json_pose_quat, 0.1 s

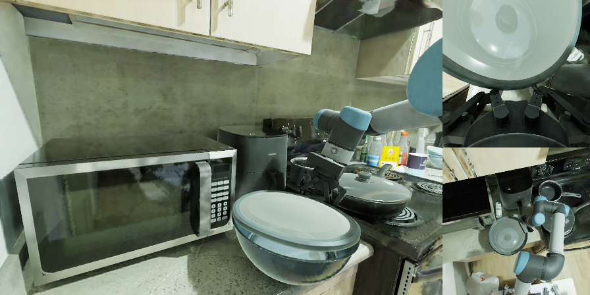R 596 -45 108, 19 22 -96, 92 30 25, 62. Camera 171 486 407, 88 -44 -21, -44 -90 3
{"arm": {"position": [0.596, -0.045, 0.108], "rotation": [0.016, 0.573, 0.807, 0.145], "gripper": 0.062}}

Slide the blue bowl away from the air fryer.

{"arm": {"position": [0.586, -0.020, 0.109]}}
